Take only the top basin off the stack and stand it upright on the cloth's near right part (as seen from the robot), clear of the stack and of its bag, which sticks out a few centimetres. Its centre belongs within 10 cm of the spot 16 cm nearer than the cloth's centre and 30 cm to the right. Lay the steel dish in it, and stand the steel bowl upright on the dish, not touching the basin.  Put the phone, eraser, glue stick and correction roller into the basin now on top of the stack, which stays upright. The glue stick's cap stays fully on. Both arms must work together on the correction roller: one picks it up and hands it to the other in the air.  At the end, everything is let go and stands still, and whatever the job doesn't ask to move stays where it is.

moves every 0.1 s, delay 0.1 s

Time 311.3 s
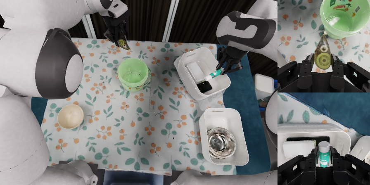C568 R598675348494598483541486410022e571553260 L483675386525594476432499426036e448569292

R497538493500504499490
R498530495
R498525496
R498520497
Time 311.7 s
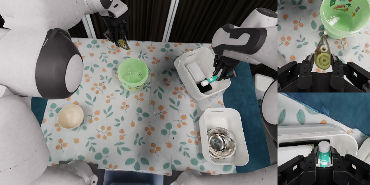C568 R597686346494598483538487409022e572555263 L483675386525594476432499426036e448569292

R497518497
R497515497
R497514497
R497513498
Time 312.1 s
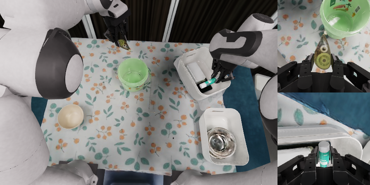C568 R597690345494598483538487408022e572556265 L483675386525594476432499426036e448569292

R497513498
R497512499
R497511499
R497509499
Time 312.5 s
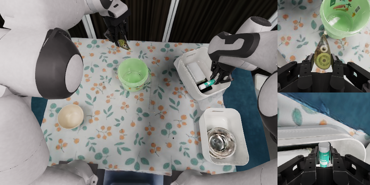C568 R597693344494598483538487408022e572557266 L483675386525594476432499426036e448569292

R497507499
R497506499
R497505499
R497505499499501500514
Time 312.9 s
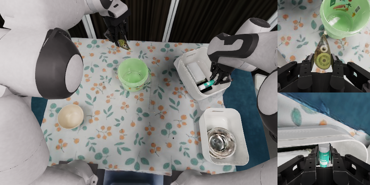C568 R597694344494598483538487408022e573557267 L483675386525594476432499426036e448569292

R497504500499501500509
R498503500499501500509
R499502501
hold
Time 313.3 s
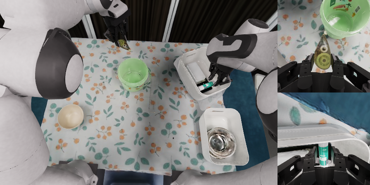C568 R596695344494598483537486408031e572557267 L483675386525594476432499426036e448569292

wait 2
R502500501
R502500501
R502500501
R501500501
hold
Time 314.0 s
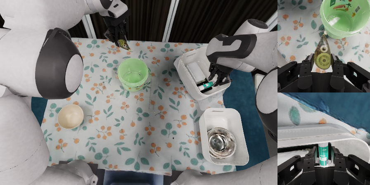C568 R596695344494598482536486408031e572558267 L483675386525594476432499426036e448569292

hold
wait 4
R498486501 L508498491500497500490
R495472502501501501500 L516495482500494500490
R483464499501505504527 L525492472500491500490
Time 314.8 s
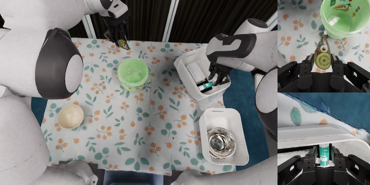C568 R596694345494598483536486408031e572557267 L484675385525594476433499426036e448568291

R471459493501509507527 L530489465500489500490
R463458488501511509523 L532487461500487499490
R470468486500508507515 L523489469500489499490
R467472482500508507507 L521489469499489498490
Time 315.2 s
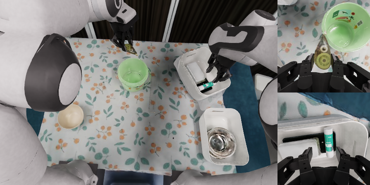C568 R590685347486598486530490405054e571555263 L492673377525594479438499421036e450563285

R463475479500510508500 L522489468499488498490
R457474477501512509500 L526489466499486498490
R466478478501509507500 L522491472500488498490
R465475477501509507500 L523490470500488499490
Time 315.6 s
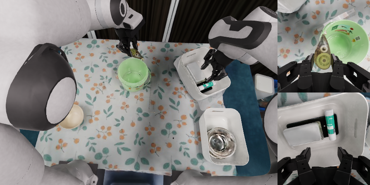C568 R580679346476597489521494402058e569552257 L498671369527594481446499416036e450558278

R463474476500510507500 L524489469500488499490
R458471476501512509500 L527489466499487498490
R467477478500509506500 L522490472499489498490
R466476477501510507500 L523490472499488498490
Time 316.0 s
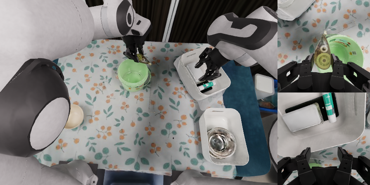C568 R570673344467594493511497401058e566549250 L505669361528595484453499412036e450554271

R464475476501511507500 L524489471499487498490
R459473475501512509500 L527488468499486498490
R468478477500509506500 L522490473499489498490
R467477477500509506500 L523489472500489498490
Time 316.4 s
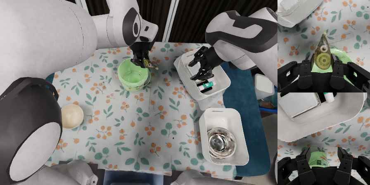C568 R559666342459591499501499400058e564547242 L512667352530595487462499408036e450552264

R468478477500510506500 L522490474500488498490
R468479478501510507500 L522490474499488498490
R471481478501509506500 L520491475499489498490
R479485480501506504500 L515492482499491498490
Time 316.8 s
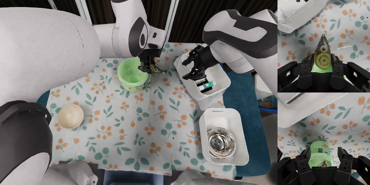C568 R550660340452588504491500400058e563546235 L518665345531595490470500405036e450550259

R484488481500505503500 L513493486499492498490
R486490483500505502500 L511493489499493498490
R487492484500505502500 L511494490499493498490
R488493484500504501500 L511494490499494498490
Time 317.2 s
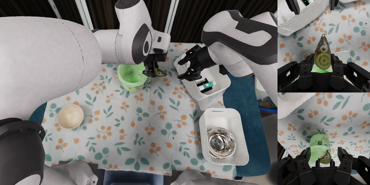C568 R544657338448585507486500401058e562545230 L521664341531595492474500403036e449549255

R490494485501504501500 L511495491499494498490
R491494486501504500500 L510495492498495498490
R491495486501504500500 L510495492498495498490
R492495487501504500500 L510495493498495498490
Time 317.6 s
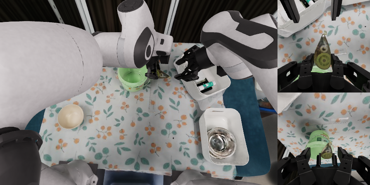C568 R541655337446584508483499401058e561545228 L523663338531595493476500403036e449548253

R494497488 L509495495499495498490
R497499489 L507496496499496498490
R499500489 L506496497499496498490
R500501490 L505496498499496498490
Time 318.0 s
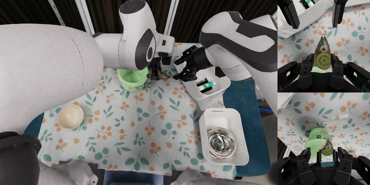C568 R539654336445583510482499402058e561545226 L524663337531595493478500403036e449548252

R500500491 L505496499499496498490
R501499493 L505496499499497498490
R502499496 L505497499499498498490
R502499499 L503498499
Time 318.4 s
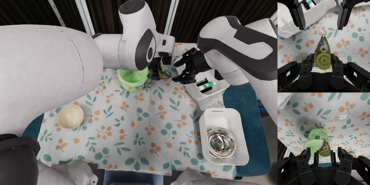C568 R539654334447584511481500402058e561545223 L524662337532594493480500402036e449548252

R502500501
R501501502
R501501502
R500501502
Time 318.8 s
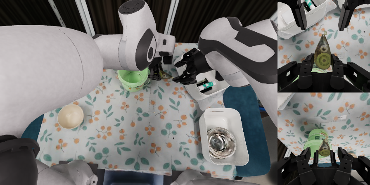C568 R539653333447584511480501402058e560545222 L525662336533594493481500402036e449548252

R500501502
R500501502
R500501502
R500501502
R500501502
R500501502
R500500502
R500499502
R500499502
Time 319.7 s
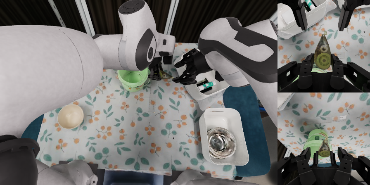C568 R540654333447584511480500402058e560545222 L525662336533594493481500402036e449548252

hold
hold
hold
hold
